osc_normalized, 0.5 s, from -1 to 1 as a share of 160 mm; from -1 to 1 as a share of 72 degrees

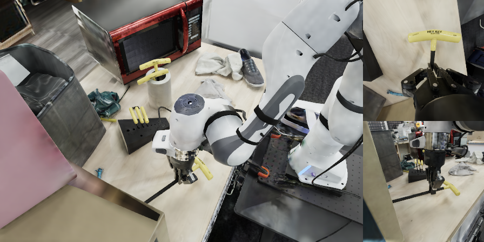R 404 337 62, 3 9 -100, -88 47 2, 12. Camera 246 659 824, 26 -56 -79, -90 -43 0

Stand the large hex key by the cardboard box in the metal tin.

[0.044, -0.224, 0.687, -0.150, -0.025, 0.097, 1.00]
